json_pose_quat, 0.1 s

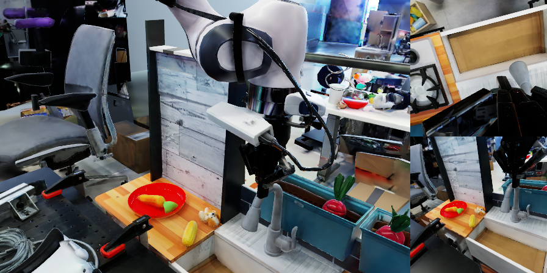R 539 -261 259, -2 1 -100, 20 98 1, 0. Camera 84 -574 610, 63 66 -40, 72 -69 0
{"arm": {"position": [0.539, -0.261, 0.259], "rotation": [0.009, -0.102, -0.995, -0.005], "gripper": 0.000}}

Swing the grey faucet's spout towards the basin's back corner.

{"arm": {"position": [0.567, -0.270, 0.223], "rotation": [0.001, -0.116, -0.993, -0.002]}}
